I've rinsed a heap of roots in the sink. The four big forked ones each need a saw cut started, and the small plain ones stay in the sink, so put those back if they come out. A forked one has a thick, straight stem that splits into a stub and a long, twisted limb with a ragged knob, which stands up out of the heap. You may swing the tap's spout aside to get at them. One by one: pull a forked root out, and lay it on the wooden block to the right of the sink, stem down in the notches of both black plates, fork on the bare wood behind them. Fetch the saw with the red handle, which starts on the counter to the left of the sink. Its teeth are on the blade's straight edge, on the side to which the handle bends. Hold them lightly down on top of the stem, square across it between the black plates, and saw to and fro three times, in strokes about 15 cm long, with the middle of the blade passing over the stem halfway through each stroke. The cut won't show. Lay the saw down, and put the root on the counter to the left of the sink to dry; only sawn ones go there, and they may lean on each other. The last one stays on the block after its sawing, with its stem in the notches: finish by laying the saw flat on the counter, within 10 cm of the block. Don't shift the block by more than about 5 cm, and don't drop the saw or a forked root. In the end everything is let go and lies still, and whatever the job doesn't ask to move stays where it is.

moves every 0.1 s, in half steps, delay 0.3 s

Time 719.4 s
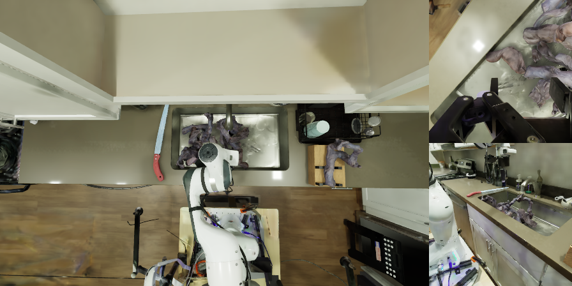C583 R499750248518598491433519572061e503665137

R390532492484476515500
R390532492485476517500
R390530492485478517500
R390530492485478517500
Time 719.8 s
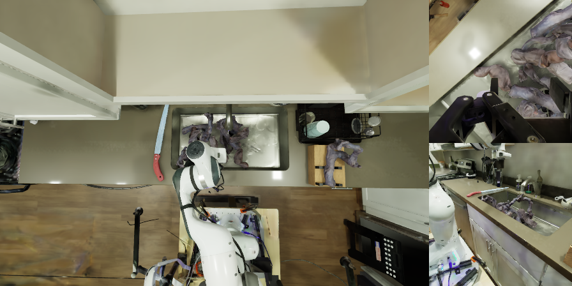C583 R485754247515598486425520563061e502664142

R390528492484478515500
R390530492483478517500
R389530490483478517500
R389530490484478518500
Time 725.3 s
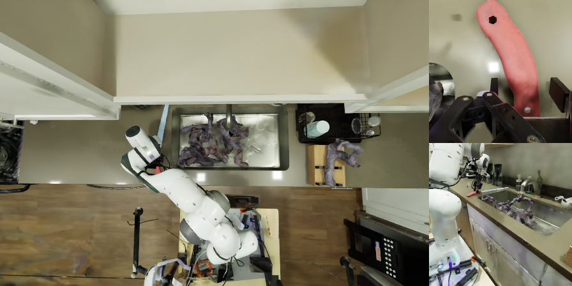C583 R394786245498590457400501507061e480690196

R502514499
R502510499
R502508499
R503508497
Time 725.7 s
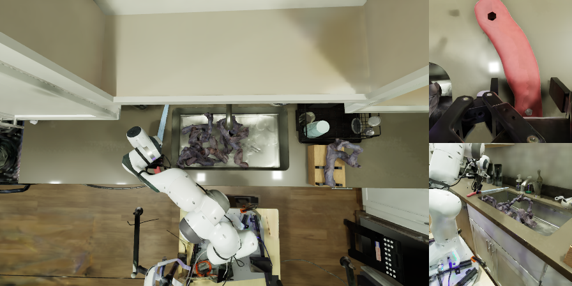C583 R393788245498590457400501507061e479690196

R506504498
R506498498
R506494498
R504494499
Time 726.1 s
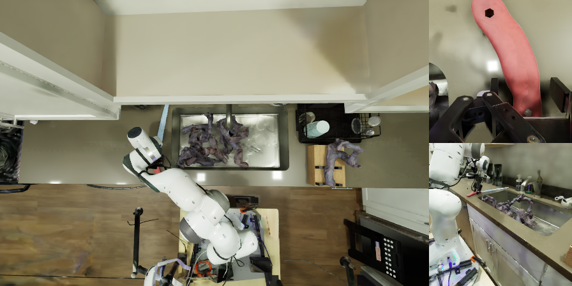C583 R393790245497591458400500508061e479690196

R504496499
hold
hold
hold
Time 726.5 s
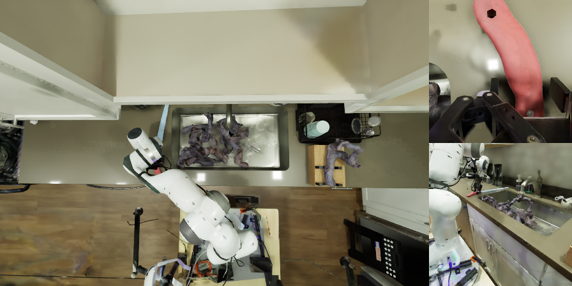C583 R394790245498591459400501508061e480689196

R497500500498500501460
R497500500498500501460
R497500500498500501460
R497500500498500501460
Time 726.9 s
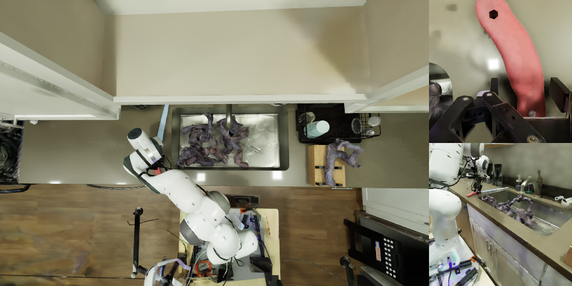C583 R394789245498591459400501508060e480689195

R500500500498500501461
R500500500498500501465
R500500500498500501465
R500500500498500501465
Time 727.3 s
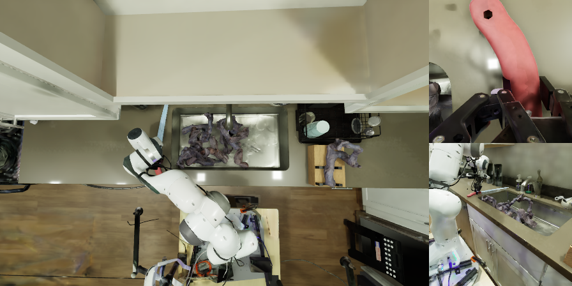C583 R394789245497591460400500507036e480689195

hold
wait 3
R502470493
R505440488
R523410455
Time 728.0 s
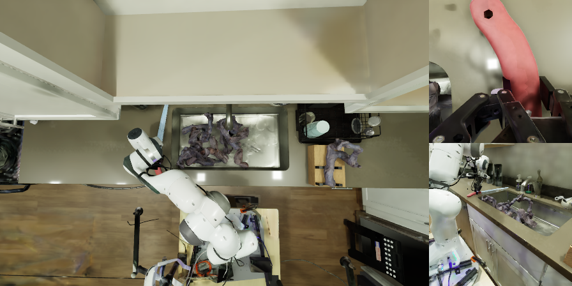C583 R394789245497591460400500507036e480689195

R542386425
R556374398
R570374381
R559410408
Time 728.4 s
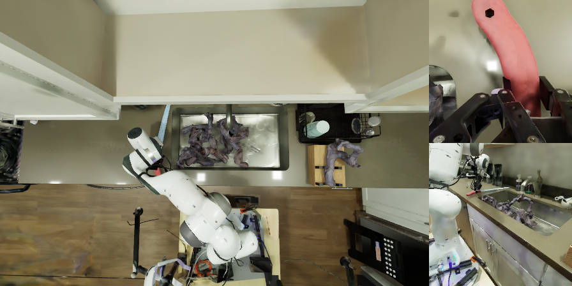C583 R395784243496591458400499508035e481686192

R574420416507508496490
R586424422510518497490
R599432435515528496490
R606436450520534496490
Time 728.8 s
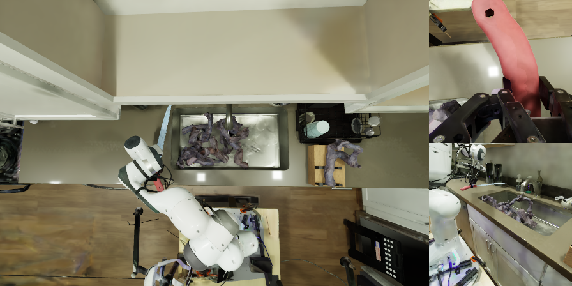C583 R401768230496591458400499508035e488675178

R585454464519528495490
R579462474520532496490
R577466481522538498490
R584466486523544499490
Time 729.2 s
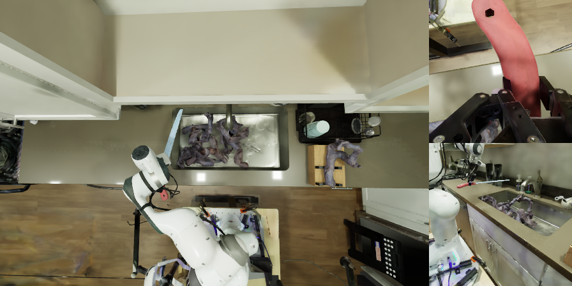C583 R413759223492592462402499518035e494667161

R592464489523546499490
R593462491524548501490
R595464492523548502490
R594466495523548502490
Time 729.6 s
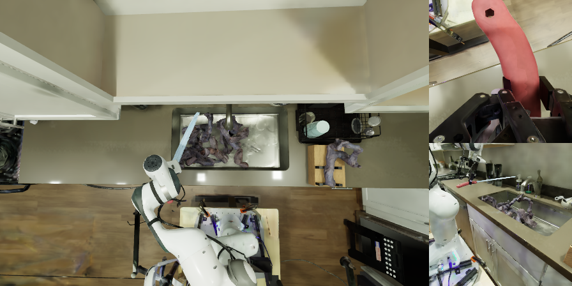C583 R424755220488595471406498533035e499665143

R596468497521548504490
R595468500522548505490
R595470502521548506490
R582474503518542506490
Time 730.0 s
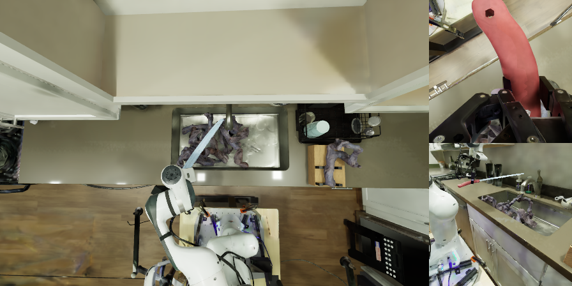C583 R439750220481597482415493552035e503667126

R582474505516542507490
R583476510516542507490
R579476511515540509490
R583476513515540509490
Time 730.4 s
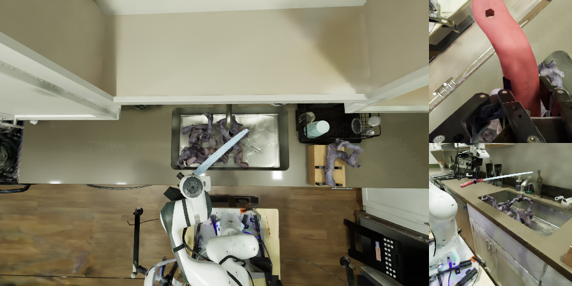C583 R453747221476597494427486567035e506671111

R585476513514540511490
R584478514514540511490
R588478516513540513490
R589478515513540513490
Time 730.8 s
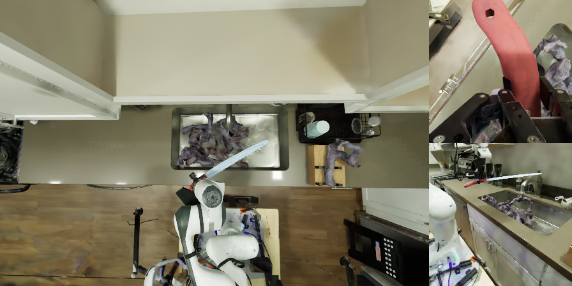C583 R465745222471596504441479578035e505676101

R588478516512538511490
R591480516510538512490
R592480518510538512490
R592482518510536512490
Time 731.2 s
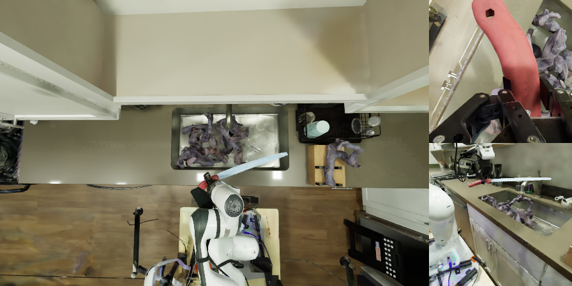C583 R479743224466593514456471585035e504681094

R594484517510536512490
R596484517510534512490
R595486515510532512490
R598488516516526510490
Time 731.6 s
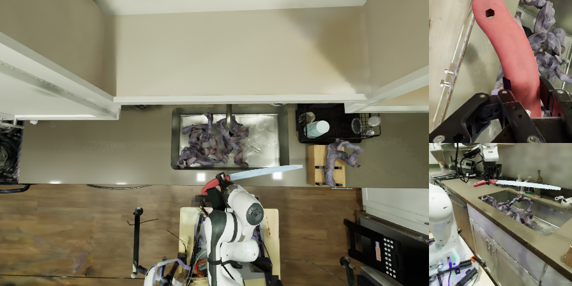C583 R492741226462589524473465590035e501684091

R601490513521520506490
R600490511524516504490
R600492509530512502490
R602494507537508498490
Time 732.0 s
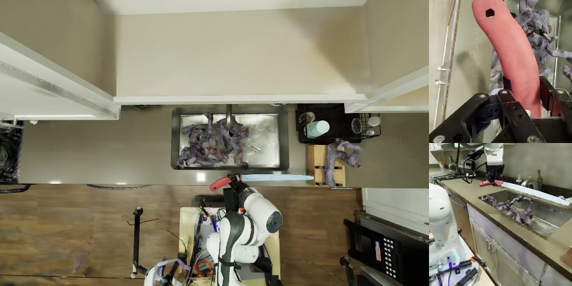C583 R506741228459585534490459590035e499686089

R578496504530504496490
R575496500532502495490
R579494502535502495490
R591494503539502494490
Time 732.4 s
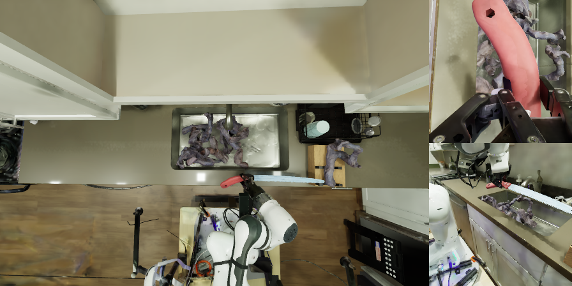C583 R520741229459577548496446584035e498688087

R598496503543502496490e511514486
R598496503547500495490e520514484
R599494504550500495490
R592494505553502495490
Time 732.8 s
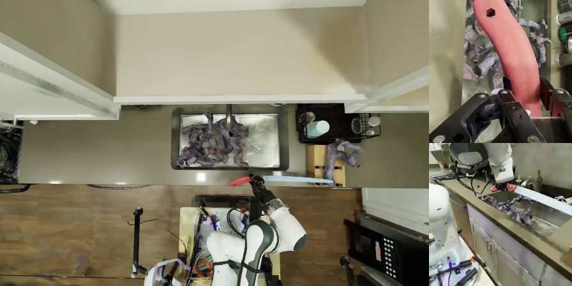C583 R532742229460568561495432573035e500690084

R582494505556502496490
R563492508556500496490
R549490509556498496490
R536486509557498497490
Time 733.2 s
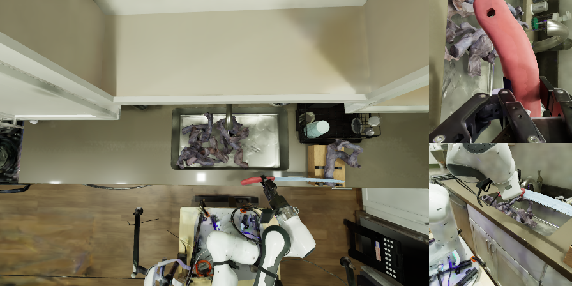C583 R546743229461551576495416554035e504693082

R530484509559498496490
R528488508560500497490e575584459
R525490508560500497490e576592464
R519500508543502499490
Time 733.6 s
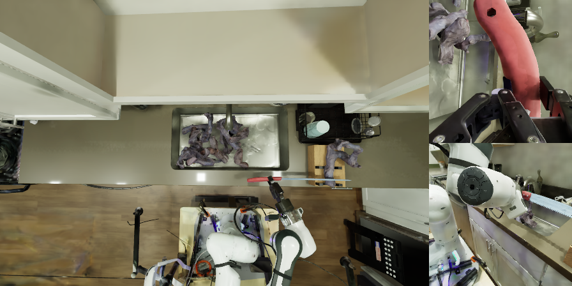C583 R554745229461530587493405530035e514700077

R515506506526502500490
R509506505514502499490
R508506504507500499490
R508508504e514496504
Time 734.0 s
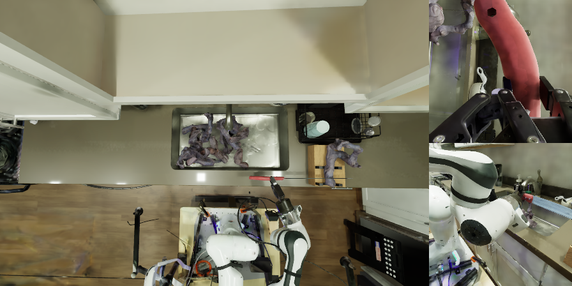C583 R557747230461507592493400505035e523710072

R508510504e514492507
R508514504
R508518504
R508516504
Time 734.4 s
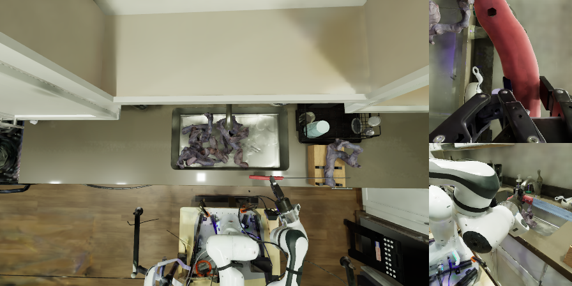C583 R557748230461503592494400501035e526713071

R508512504
R508510504
R510508502
R510508502
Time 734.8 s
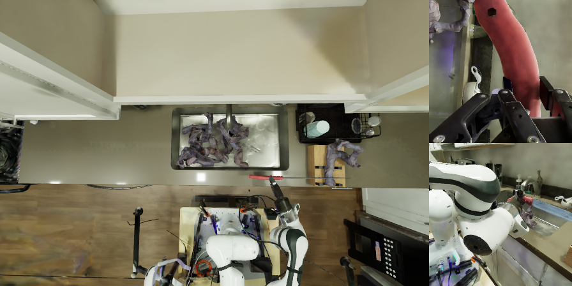C583 R557749230461502592492400499035e527713071

R510508502
R510508502
R510506502
R508504501
R508502501
